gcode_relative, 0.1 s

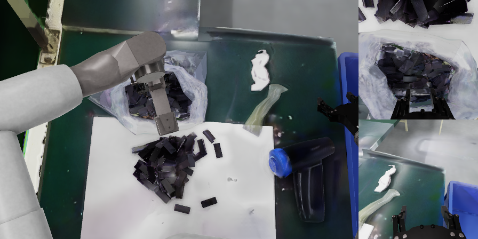R 466 -341 107, 78 21 -59, 25 -97 -2, 70. L 487 121 70, 12 5 -99, -34 94 1, 39. Camera 104 36 1051, 30 1 -96, 4 -100 0

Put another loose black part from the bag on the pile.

T2 G91 G1 X-0.8 Y0.1 Z-0.5 A0.0 B0.0 C-0.2 S31.4
